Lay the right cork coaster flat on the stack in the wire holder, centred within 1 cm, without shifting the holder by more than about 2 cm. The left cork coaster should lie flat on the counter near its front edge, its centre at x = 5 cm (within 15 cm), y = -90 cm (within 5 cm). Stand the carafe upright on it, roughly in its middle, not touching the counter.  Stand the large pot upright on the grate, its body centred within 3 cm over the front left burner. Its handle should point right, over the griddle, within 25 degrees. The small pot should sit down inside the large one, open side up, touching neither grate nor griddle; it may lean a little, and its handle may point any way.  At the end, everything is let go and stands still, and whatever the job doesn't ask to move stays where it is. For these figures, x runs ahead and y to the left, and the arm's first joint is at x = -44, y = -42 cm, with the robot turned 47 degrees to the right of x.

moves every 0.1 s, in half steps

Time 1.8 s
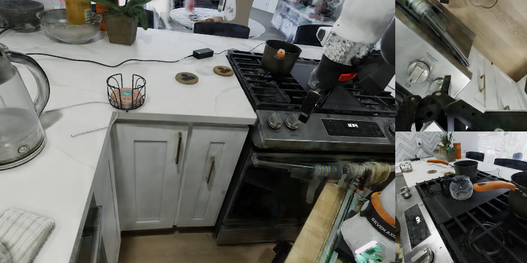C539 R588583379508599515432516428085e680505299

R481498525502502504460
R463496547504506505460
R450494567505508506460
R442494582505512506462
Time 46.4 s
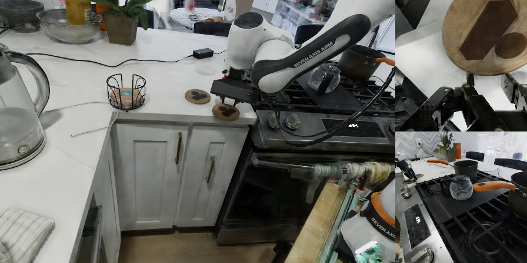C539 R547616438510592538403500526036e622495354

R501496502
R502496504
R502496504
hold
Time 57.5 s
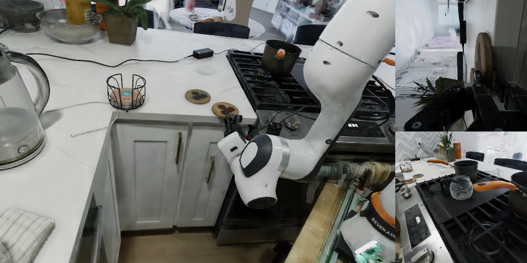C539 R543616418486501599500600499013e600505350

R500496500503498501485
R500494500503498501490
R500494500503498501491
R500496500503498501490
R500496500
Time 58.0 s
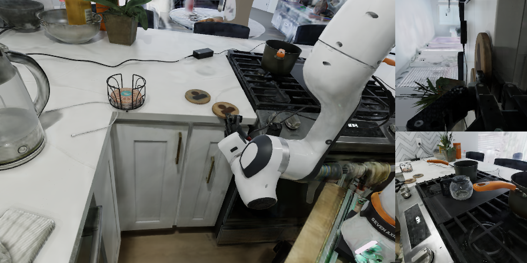C539 R543616418486500599500600500010e599505350

hold
hold
hold
R491472500
R486448498
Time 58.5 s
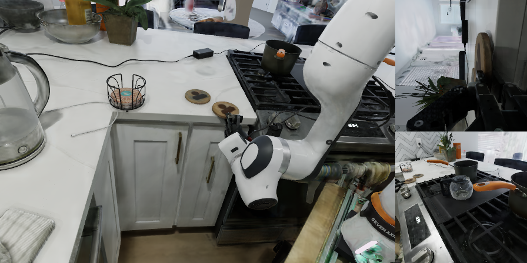C539 R543615418485499599499600501010e600505349

R461418497497500499491
R440394496
R416392492487498495491
R403402488479498494491
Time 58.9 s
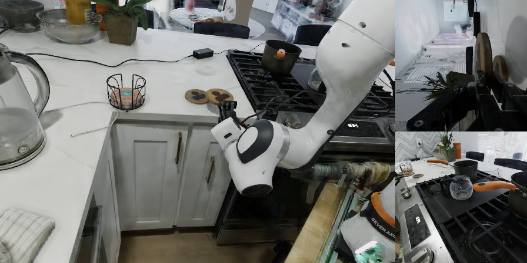C539 R533602418484498599499600501010e606500347

R405422484474498493491
R410440484474498493491
R421460485476498492491
R420472488476498492491
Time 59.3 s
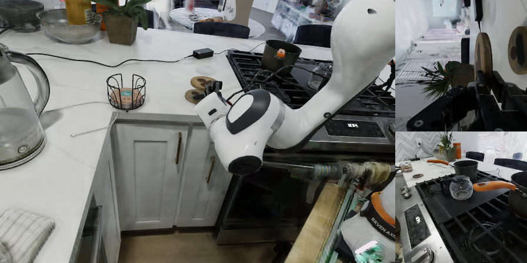C539 R520591417481507598500600493010e612497344

R416478488476498492491
R418480487477498494491
R411482486477498494491
R406486486476498492491
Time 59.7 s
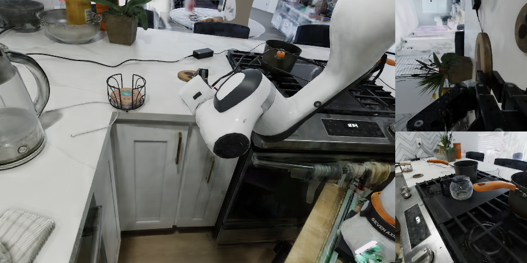C539 R509585416480514597502599487010e612497344

R406494486476498492491
R402498486476498492491
R395504487474496493491
R397506486474496493491
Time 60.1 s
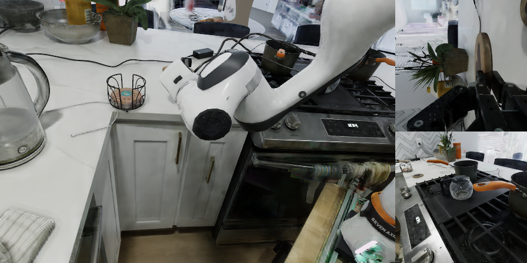C539 R497581416479521595504598480010e609499345

R393508486474496493491
R390508485474496493491
R393510486476496492491
R389514483474494493491
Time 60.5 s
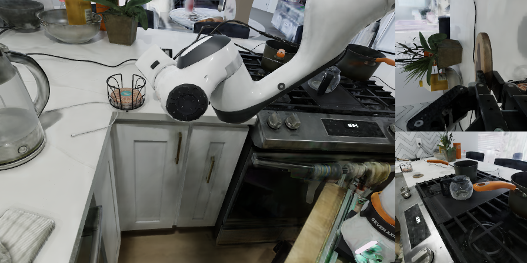C539 R484579415478528593506596473010e603502348

R389518483475494494491
R391518482475494494491
R414520484479494494491
R422522482482496495491
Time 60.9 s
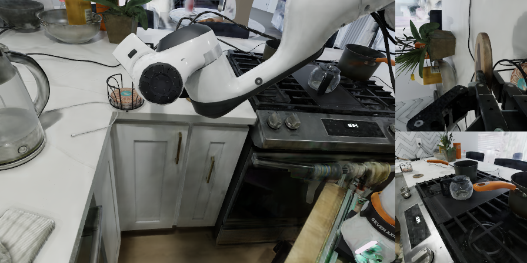C539 R472579415477534591508594467010e597507350

R430524481485496496491
R434522479485496496491
R440520478485496496491
R446518477487496495491
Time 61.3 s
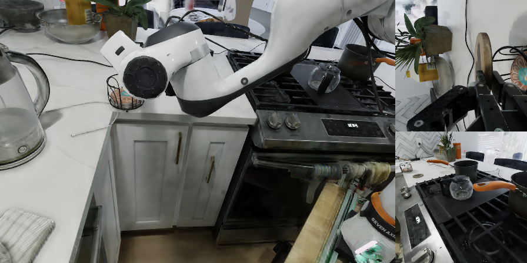C539 R466580415477537590508593464010e593511352

R453518476487496497491
R457516476489496496491
R460518477489496496491
R460516477489496496491
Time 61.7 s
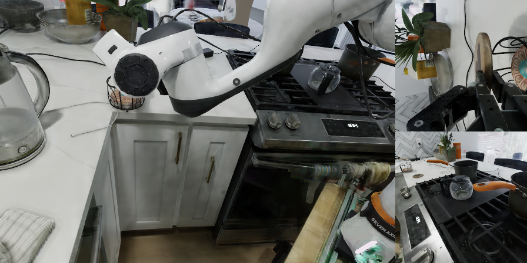C539 R462580415477537590509593464010e590514353

R464516477489496496491
R471514477489498496491
R475514477489498496491
R480514477489498496491
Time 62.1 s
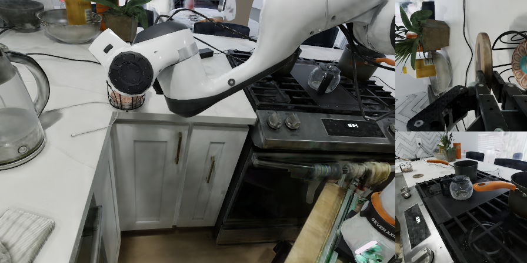C539 R460581415477538589509592463010e589515353

R482514478489498496491
R484514477491498495491
R484512477492496497491
R486510480492496497491
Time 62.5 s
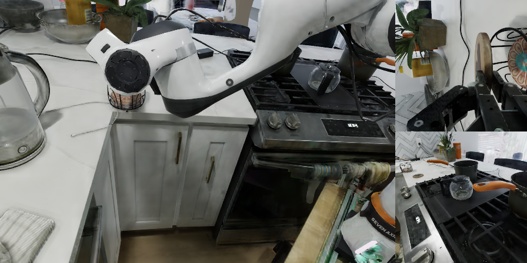C539 R459581413477541588510591461010e588516353

R489508487
R493504495
hold
hold
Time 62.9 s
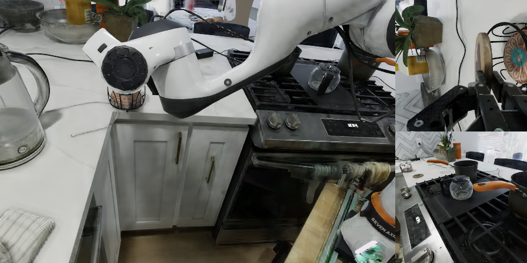C539 R458582412476543587511590459010e588516353

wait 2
R504500503
R504500503
R504500503
hold
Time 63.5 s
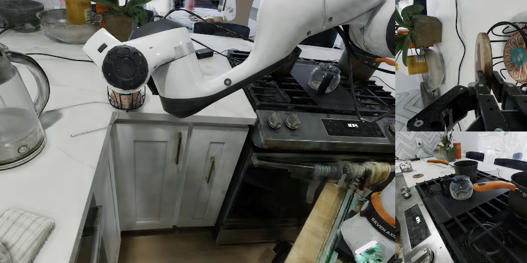C539 R458582412476543587511590459010e588516353

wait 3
R500504500
R497510499
R495512498
R495518498
R493520499
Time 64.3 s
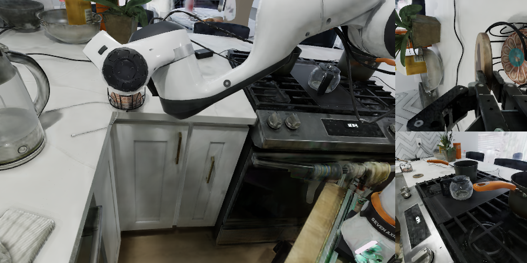C539 R458584412476543587512590458010e587517353

R493516499
R494516501
R494514501
R494512501
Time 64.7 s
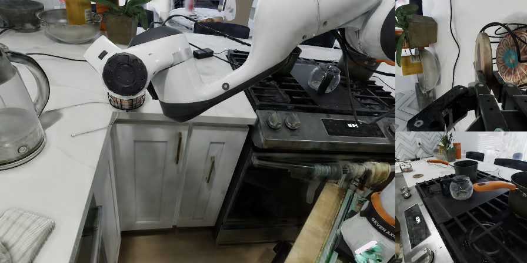C539 R458587412476544587513590458010e587518353

R493514499
R493516499504500505491
R493514499504500505491
R492514502505500506491
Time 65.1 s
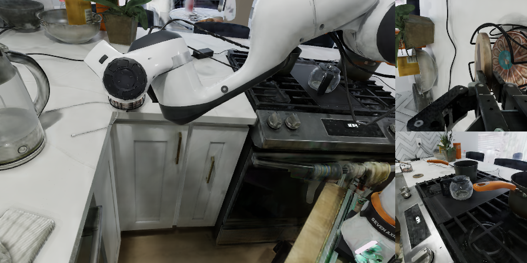C539 R458590412477545586513589457010e586519354

R490512503505500506491
R490510503507498505491
R490510503507498505491
R490510503508498507491
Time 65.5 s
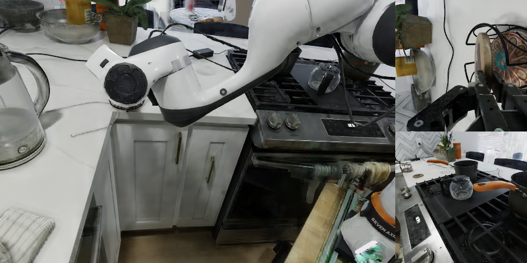C539 R458592413477545586513589457010e585520354

R490508503508500507491
R490510503507500505491
R490510503507500505491
R488508503509500505491
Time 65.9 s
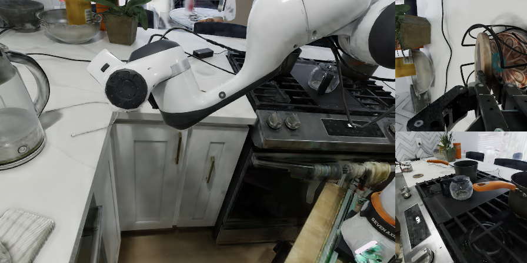C539 R458595413477545586513589457010e585521354

R488508503510498506491
R488510503512498507491
R489508501511500508491
R490510498513500509491
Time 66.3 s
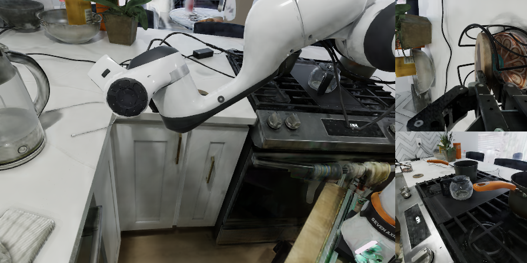C539 R458597414476543587512590459010e583522354

R492510497515500508491
R492506497517500507491
R496508495517500507491
R498506496517502507491
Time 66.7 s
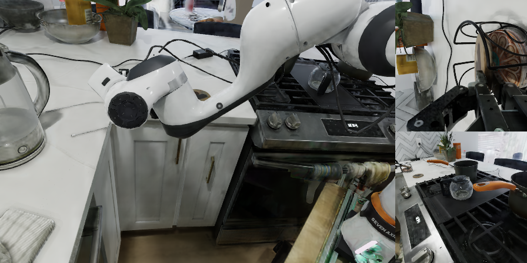C539 R457600414475539589511592463010e582524354

R498504496517502507491
R499504498517502507491
R499508498515502508491
R499508498514502506491
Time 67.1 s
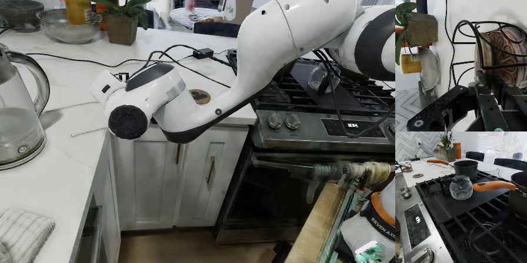C539 R457601414474535590510594467010e581525353

R501506497512500505491
R501504497509500505491
R501504497507500505491
R501502497507502505491
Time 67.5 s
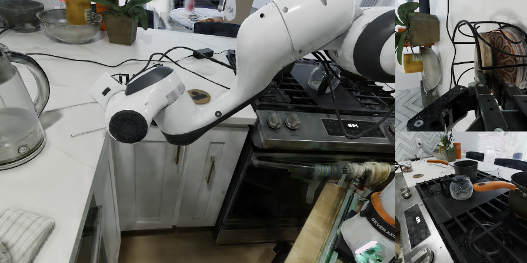C539 R457602414474533591510594469010e580525352

R501502497507502505491
R500502496506502504491
hold
hold
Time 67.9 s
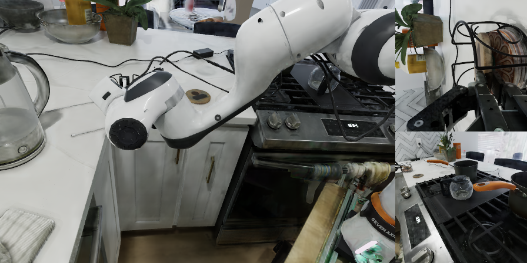C539 R457602413474530592508595471010e580526352

hold
hold
hold
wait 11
R500496500500500500514
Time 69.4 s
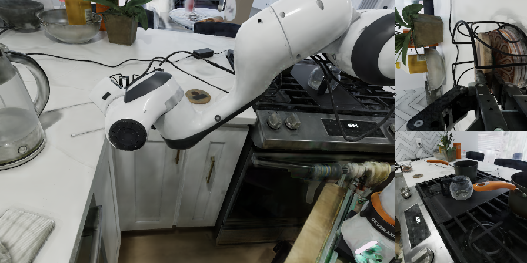C539 R457602413474530592507595471010e580526352

R499494498500498500514
R505494482500498500514
R510496466499498498506
R516496447
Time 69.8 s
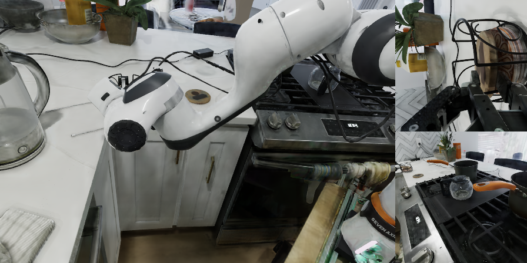C539 R456602411474529592508596472024e580526351

R525496437
R542468439
R558440449
R591420473494510505500
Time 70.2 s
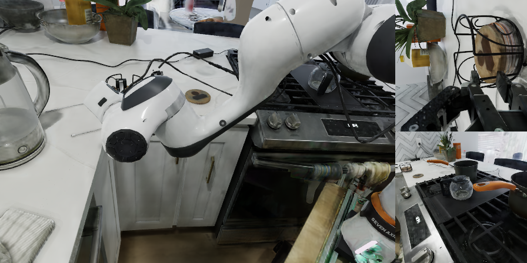C539 R458598403473528592508596473024e582522348

R621412492489516510500
R635426507486522513500
R637444515483524515500
R629460517483524515500
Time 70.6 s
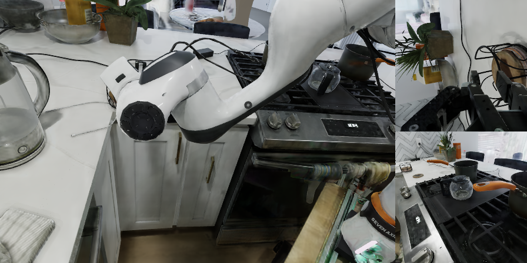C539 R472586405480531593498595468024e592511346

R625472519484526517500
R621478519484526517500
R618480518484526517500
R616480519484526517500
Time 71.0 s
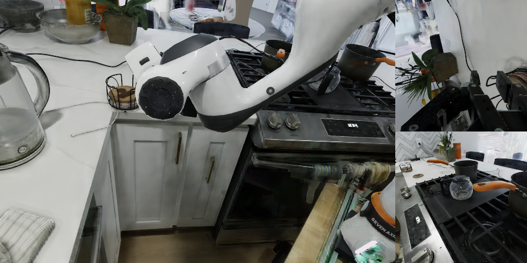C539 R486581409489536593485592463024e600504345

R617478520484526517500
R615480521484526517500
R615482521485526519500
R616484523483524520500
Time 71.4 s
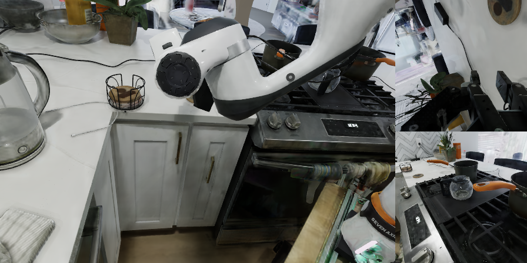C539 R499578414499541591472587461024e608499344

R612486523483524520500
R610488524483524520500
R610490524483524520500
R604492522483522520500
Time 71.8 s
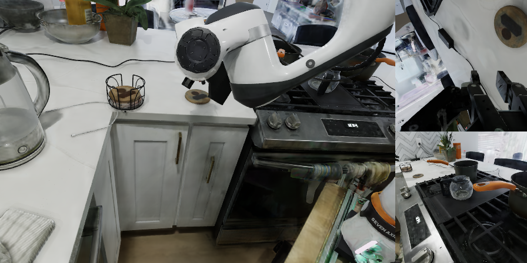C539 R514575419507546588459582461024e617494343

R604494522482522522500
R604494522482522522500
R604494522482522522500
R604494522482522522500
